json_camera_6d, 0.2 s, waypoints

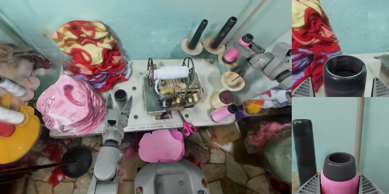R 485 -275 694, -30 -77 57, 95 -24 18, 62. L -126 2 688, 2 -73 68, 100 8 5, 98. Camera 771, 8 -38 -92
{"right": {"position": [0.485, -0.275, 0.694], "rotation": [0.003, -0.596, -0.803, 0.953, -0.241, 0.183], "gripper": 0.062}, "left": {"position": [-0.126, 0.002, 0.688], "rotation": [0.093, -0.678, -0.729, 0.995, 0.080, 0.053], "gripper": 0.098}}

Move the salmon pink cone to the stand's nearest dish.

{"right": {"position": [0.485, -0.275, 0.694], "rotation": [0.003, -0.597, -0.802, 0.953, -0.241, 0.183], "gripper": 0.021}, "left": {"position": [-0.127, 0.024, 0.675], "rotation": [0.093, -0.677, -0.730, 0.995, 0.079, 0.053], "gripper": 0.100}}
